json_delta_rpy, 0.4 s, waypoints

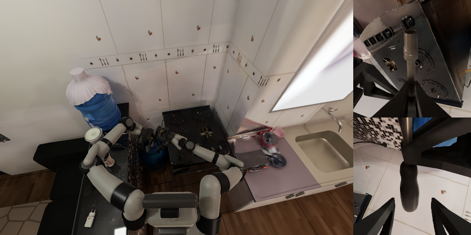R 488 88 283, 60 74 -29, 3 34 94, 44. L 444 131 271, 7 -53 -85, 32 82 -48, 7. Camera -104 -34 1159, 63 1 -77, -2 -100 -3

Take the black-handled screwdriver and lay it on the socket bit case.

{"right": {"position": {"x": 14.2, "y": 13.0, "z": -7.2}, "rotation": {"roll": -0.4, "pitch": 0.0, "yaw": -0.5}, "grip": 0.42}, "left": {"rotation": {"roll": 0.1, "pitch": 0.0, "yaw": 0.0}, "grip": 0.00}}
